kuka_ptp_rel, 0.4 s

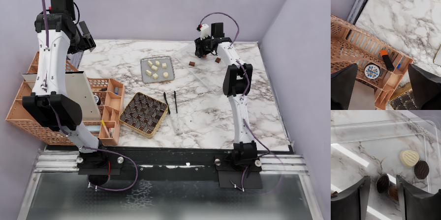R joints 7 157 145 -30 -21 -20, 659 -178 35, 64 44 -63, 57 -82 1, 41. L joints 4 94 110 -68 -16 -20, 373 377 293, 55 33 -77, 52 -86 0, 86. Camera -189 15 839, 48 1 -88, 2 -100 0

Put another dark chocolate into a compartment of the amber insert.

R: PTP_REL {A1 0.01, A2 -0.98, A3 -2.82, A4 1.83, A5 0.10, A6 0.03}
R: GRIP(41.6)
